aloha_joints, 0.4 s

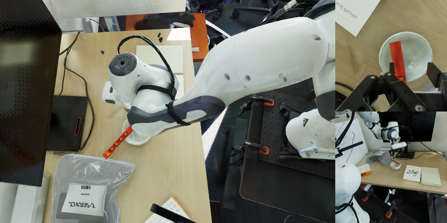R joints 32 34 -23 -106 20 138 -56, 635 115 162, 1 1 -100, -78 62 0, 54. Camera 451 376 950, 10 -37 -93, -97 -25 0
[0.553, 0.594, -0.409, -1.850, 0.344, 2.404, -0.970, 0.61]

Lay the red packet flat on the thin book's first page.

[0.537, 0.717, -0.368, -1.620, 0.323, 2.291, -1.017, 0.62]
